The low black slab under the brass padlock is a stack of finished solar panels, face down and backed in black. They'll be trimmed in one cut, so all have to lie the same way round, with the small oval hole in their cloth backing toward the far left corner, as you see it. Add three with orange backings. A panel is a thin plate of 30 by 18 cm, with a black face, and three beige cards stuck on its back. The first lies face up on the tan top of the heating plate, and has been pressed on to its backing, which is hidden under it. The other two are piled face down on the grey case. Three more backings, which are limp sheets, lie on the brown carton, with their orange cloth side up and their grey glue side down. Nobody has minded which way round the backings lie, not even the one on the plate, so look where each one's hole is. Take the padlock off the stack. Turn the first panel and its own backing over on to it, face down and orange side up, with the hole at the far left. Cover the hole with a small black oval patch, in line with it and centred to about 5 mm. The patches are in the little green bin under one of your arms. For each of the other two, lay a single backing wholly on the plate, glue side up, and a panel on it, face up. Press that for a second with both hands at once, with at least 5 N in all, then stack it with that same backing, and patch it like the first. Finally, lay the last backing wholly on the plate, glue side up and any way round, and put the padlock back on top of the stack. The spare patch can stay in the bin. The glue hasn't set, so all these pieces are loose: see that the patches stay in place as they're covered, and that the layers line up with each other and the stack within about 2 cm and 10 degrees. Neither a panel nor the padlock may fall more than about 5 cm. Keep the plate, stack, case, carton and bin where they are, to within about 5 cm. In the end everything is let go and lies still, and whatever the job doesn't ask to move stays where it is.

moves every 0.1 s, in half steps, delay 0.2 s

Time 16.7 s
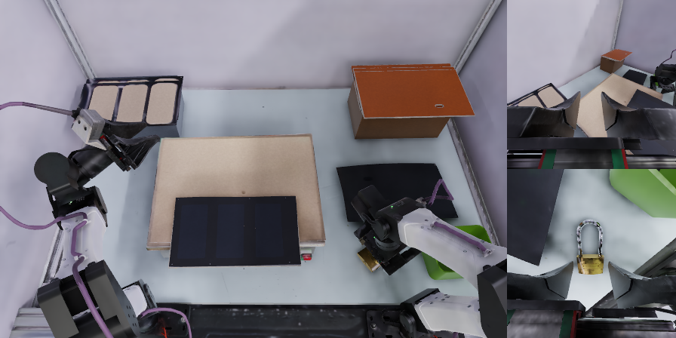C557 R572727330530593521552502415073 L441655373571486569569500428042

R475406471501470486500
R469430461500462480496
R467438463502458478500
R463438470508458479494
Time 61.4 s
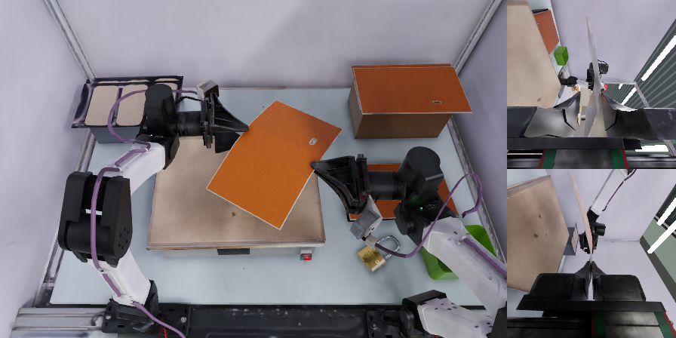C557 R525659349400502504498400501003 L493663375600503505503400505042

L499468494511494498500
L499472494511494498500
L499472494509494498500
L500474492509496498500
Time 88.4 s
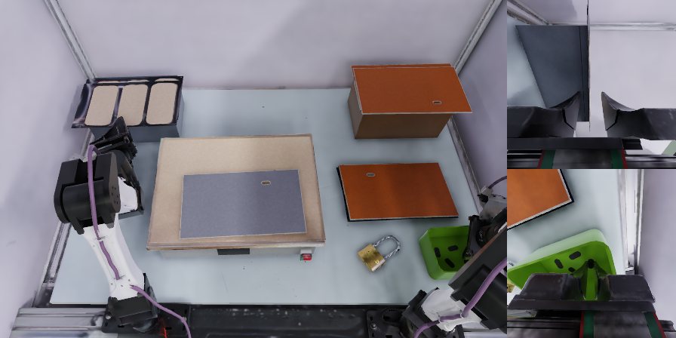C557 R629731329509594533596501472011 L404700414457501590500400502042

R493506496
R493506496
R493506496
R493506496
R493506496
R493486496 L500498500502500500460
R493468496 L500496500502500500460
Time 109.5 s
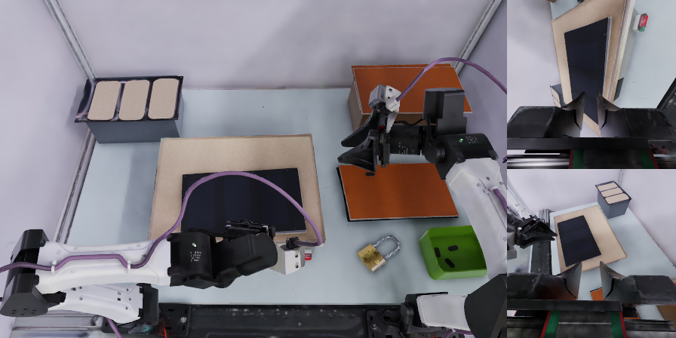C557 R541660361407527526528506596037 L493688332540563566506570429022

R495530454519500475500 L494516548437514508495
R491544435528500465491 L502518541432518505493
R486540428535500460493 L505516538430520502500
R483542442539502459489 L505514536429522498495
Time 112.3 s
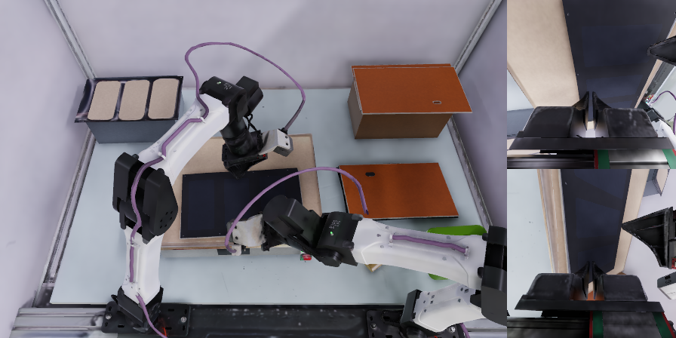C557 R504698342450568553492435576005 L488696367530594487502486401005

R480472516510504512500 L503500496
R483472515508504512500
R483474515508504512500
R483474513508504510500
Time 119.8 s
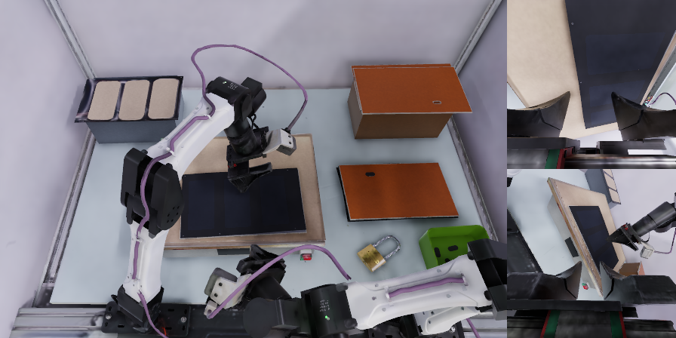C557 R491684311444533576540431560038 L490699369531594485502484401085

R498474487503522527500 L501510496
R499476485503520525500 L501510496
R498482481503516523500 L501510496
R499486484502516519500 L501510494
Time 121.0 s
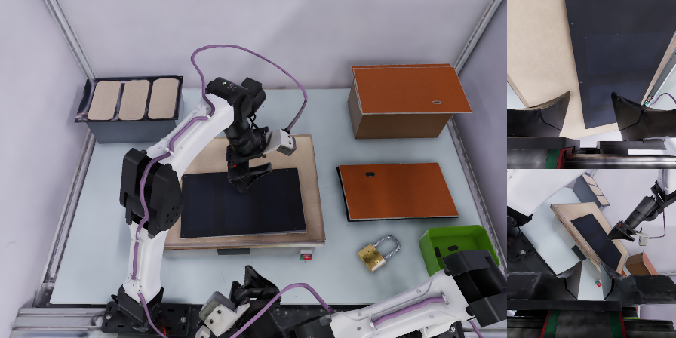C557 R488680303448519583560439552038 L490699369531594485502484401085

R507498504502506500500 L501510496
R507500504 L501510496
R505500503 L501510494
L501510494
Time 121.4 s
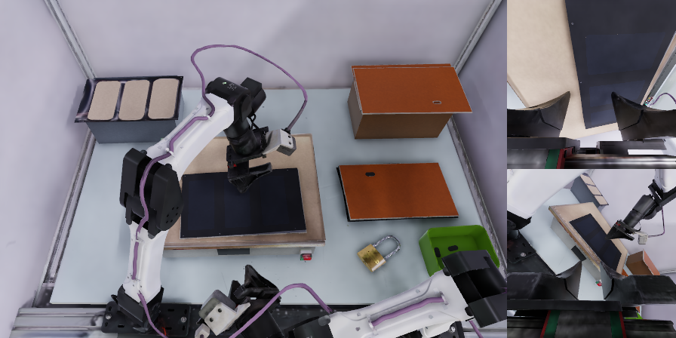C557 R488680303450519584562440550038 L490699369531594485502484401085

L501510494
L501510496
L501510496
L501502496
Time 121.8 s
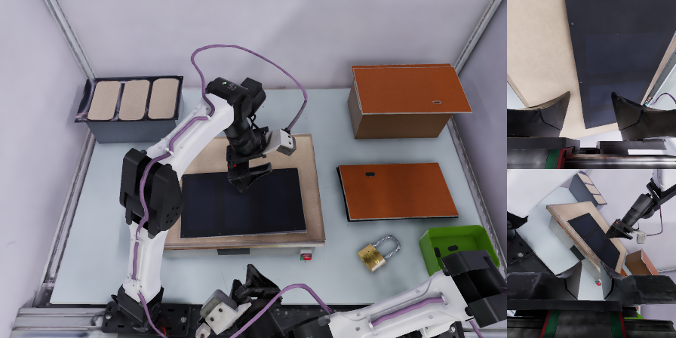C557 R489680303451518585562439549038 L490699369532594486502484401085

L501494494
L501496486
L501496476
L500496467
L498496459
L499496453
L501494443493500503500
L501494435489500502500
L501492427487500502500
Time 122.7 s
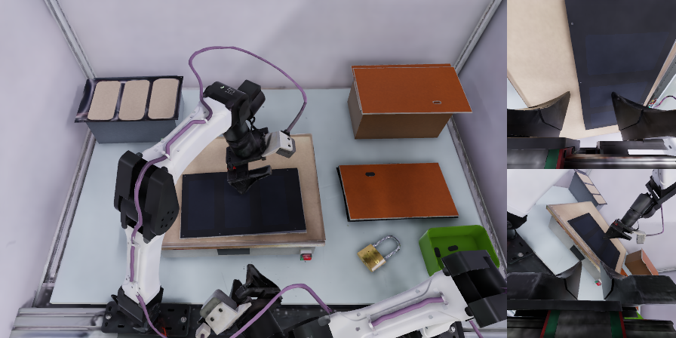C557 R489680303451518585562439549038 L490700369533594491502490401086

L500492418485500501500
L502490411481500502500
L501490413482500500500
L501490414482500500500
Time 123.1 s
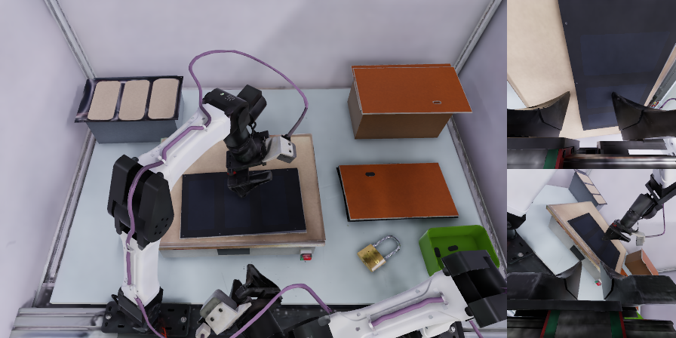C557 R489680303451518585562439549038 L490700366532595493502492400086

L499490414482500498500
L500490410480500500500
L500490410480500500500
L499490412480500500500
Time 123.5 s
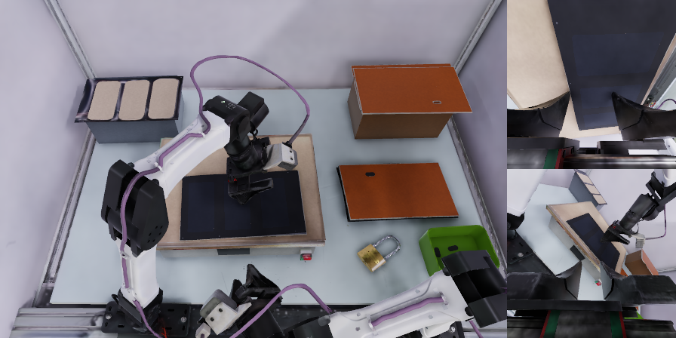C557 R489680303451518585562439549038 L490700362531595494502493400086

L501490416480500498500
L500490420480500498500
L499490422478500498500
L499490422478502498500
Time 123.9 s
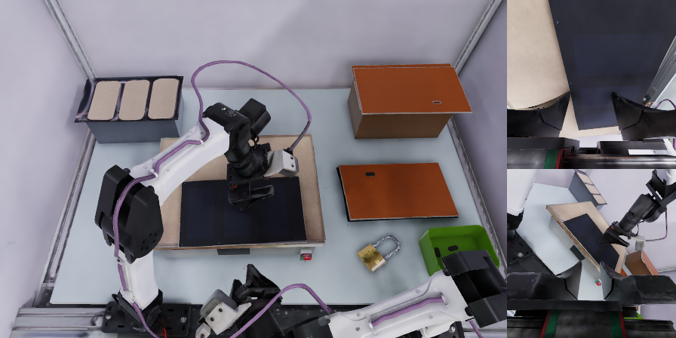C557 R489680303451518585562439549038 L490700358531595494502493400086

L499490424480502498500
L498490428480502498500
L499490433480502498500
L498490438478502498500
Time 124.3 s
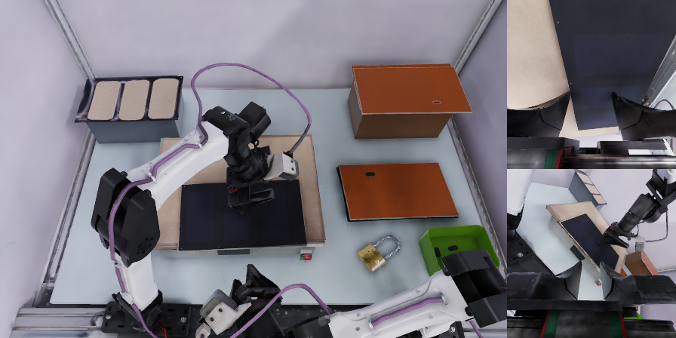C557 R489680303451518585562439549038 L491700356531595494503493400086

L498490440480502498500
L498490440480502498500
L497490442480502500500
L498490449482502500500
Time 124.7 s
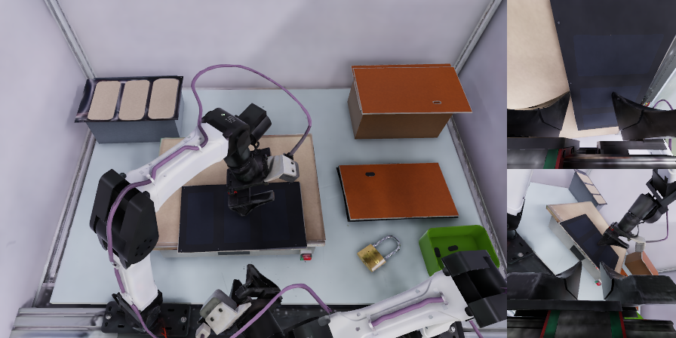C557 R489680303451518585562439549038 L491700354531595493503492400086

L496492458484502499500
L496494471490500500500
L496496487
L498498500
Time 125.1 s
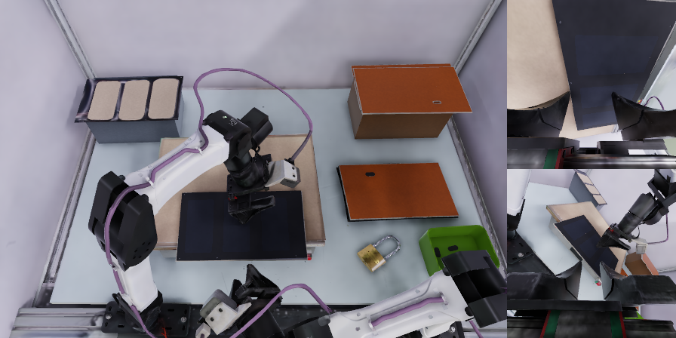C557 R489680303451518585562439549038 L491699348532594486502484401086

L500498510
L502500513
L502500513
L502498513
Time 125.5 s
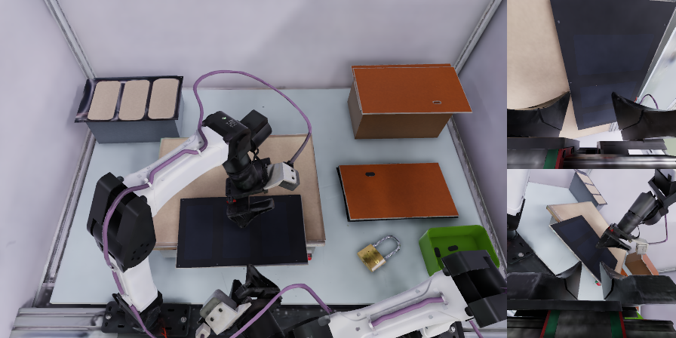C557 R489680303451518585562439549038 L490699346531594484502482402086

L500500510
L502498511
L502498511
L500500510
L500498510
L500498510
L502498511
L502500511
L502498511
L502498509
L502498509
L503500507
L503500505
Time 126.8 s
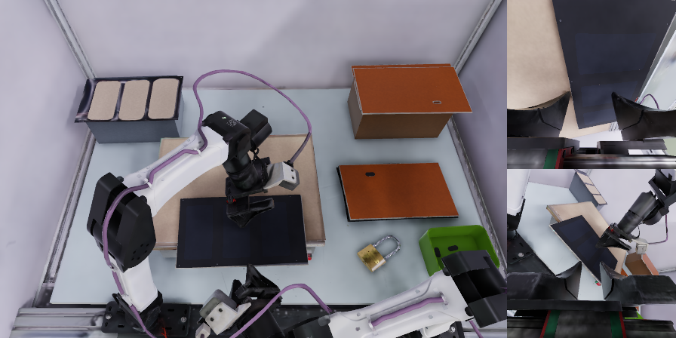C557 R489680303451518585562439549038 L490699347531594485502483401086

hold
R500514502511498488500 L498502508
R497526504521496478500 L498506512
R497540505529496467500 L497504516
R498550508535496458500 L499504516
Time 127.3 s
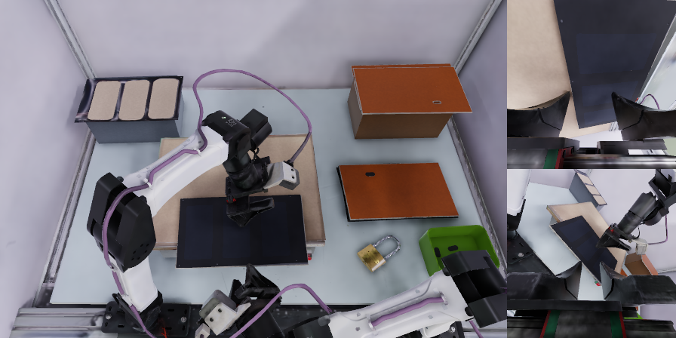C557 R488680303450517585560437549038 L490699347531594485502484401086

R498544510537496458500 L498494520
R500534510539498461500 L496490518
R500528510538498465500 L489468514496498499500
R500524510537498467500 L478450508492494498500
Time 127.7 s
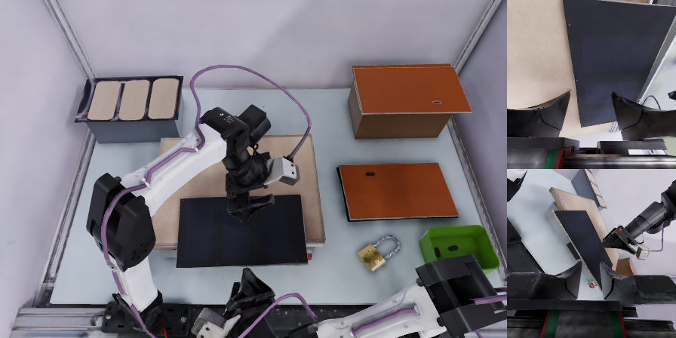C557 R487690304449515585542418539038 L491696350534593489502487401086

R502514509529500475500 L475458501490494500500
R502514509529500475500 L463462501489488492492
R502516509530500473500 L454470497487482485492
R502528511533498468500 L441468500486474477488
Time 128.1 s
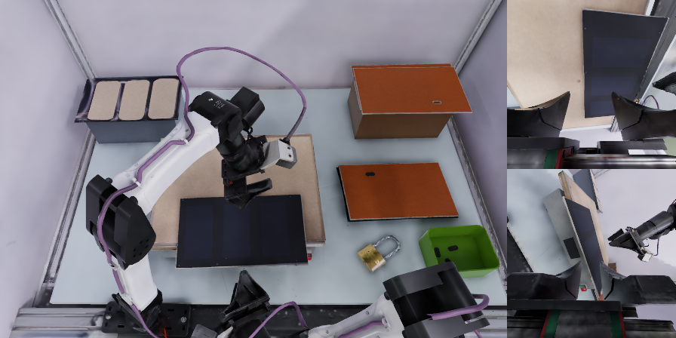C557 R486694305448510585526407527038 L489687354537593493507490401085

R504534511536498464500 L436458501492470468493
R503526515533498468500 L438456496493468464488
R502518521530498473500 L444460495494468460492
R502504531520498484500 L449464500492468460488
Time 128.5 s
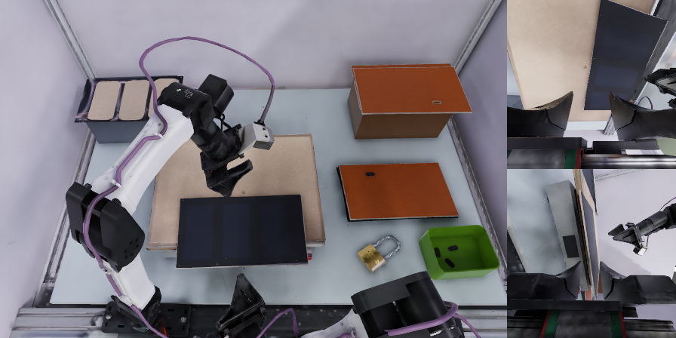C557 R486701305448506585507401511038 L477681357547588499523487404071

R500498541514498491500 L454468507492468458493
R501494547509498496500 L457466512495468456489
R498498549504496499500 L457466512497468456493
R499502547 L458462514499468455488
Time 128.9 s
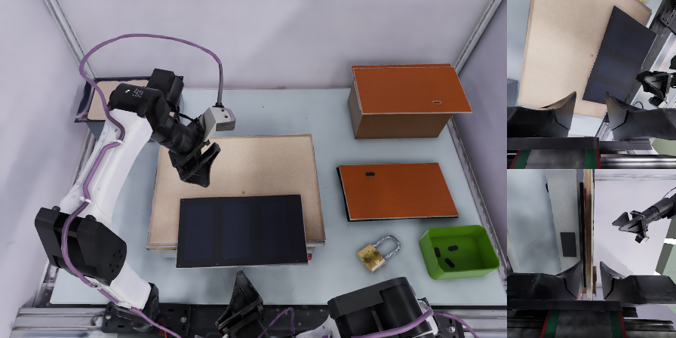C557 R486702310449502586500400502038 L466676359559580509540481410058

R497504546 L458458516501468455493
R496502532 L458458518501468453491
R496502518 L458460518501468453495
R499502506 L480472510499480463500
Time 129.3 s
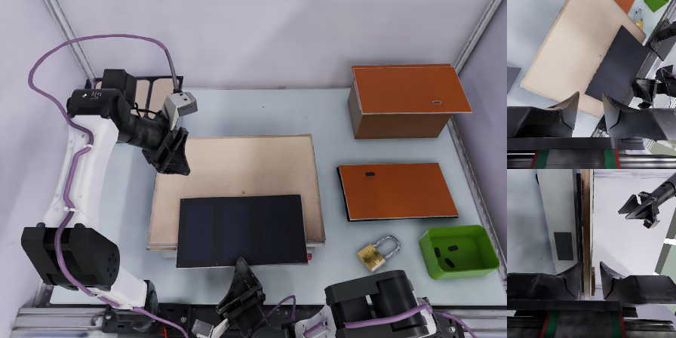C557 R486702317449502586499400501038 L456670362568570524554475420046

L484472511501482464500
R501502504 L488472510503484466500
R501502504 L482472511503482466500
R501500504 L486478509502486472500
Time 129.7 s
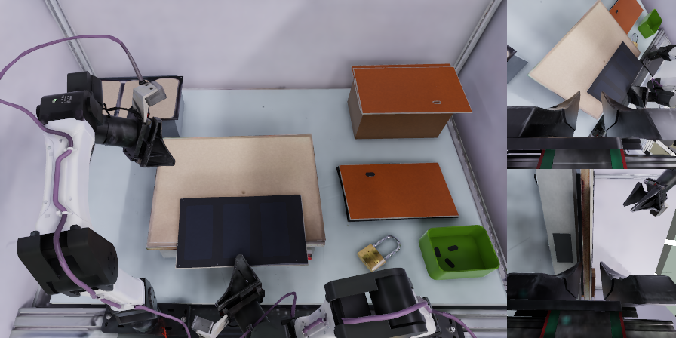C557 R486702317448502585498400501038 L449666364572560533561468427043

R501500504 L494480507503490474500
R501498504 L498482508503492476500
L494482507502492478500
L493484507502492478500
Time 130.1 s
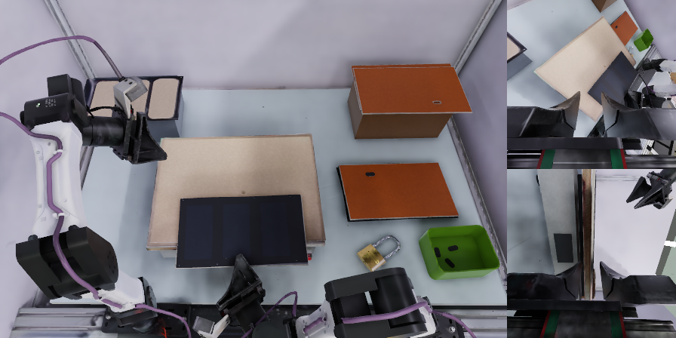C557 R486703318447502585498400501038 L446663366573555540564463433043

L494484507502494480500
L494484507504494480500
L494484509504494480500
L496486507504494480500
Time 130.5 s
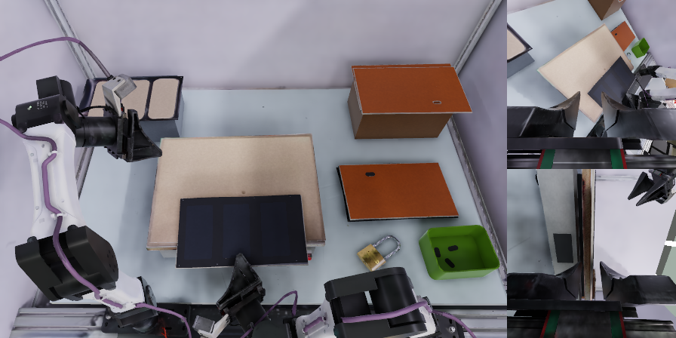C557 R486703318447502585498400502038 L443662366574551544566460436043

L503488507503498484500
L507490504505500487500
L508494502504502489500
L508494502504502489500
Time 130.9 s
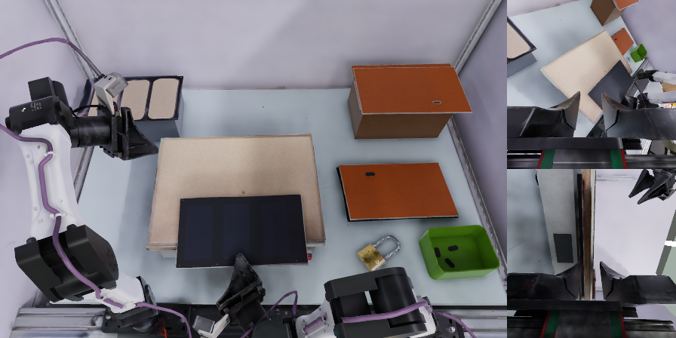C557 R486703318447502585498400502038 L441661367573549547567458439043

L508494502504502489500
L508496502502502490500
L506496501502502492500
L504496501
